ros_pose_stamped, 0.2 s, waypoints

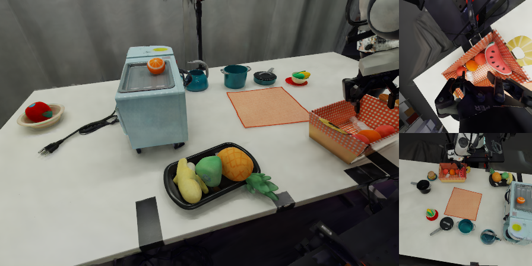R 372 -230 138, -23 -24 -94, 60 73 -33, 69. Camera 139 386 437, 72 -30 -63, -40 -91 -3
pose: {position: {x: 0.3721, y: -0.2296, z: 0.1378}, orientation: {x: -0.335, y: -0.927, z: 0.152, w: 0.069}}
gripper: {position: 0.0693}

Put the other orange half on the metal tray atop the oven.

pose: {position: {x: 0.3798, y: -0.2385, z: 0.1400}, orientation: {x: -0.335, y: -0.927, z: 0.158, w: 0.063}}
gripper: {position: 0.0690}
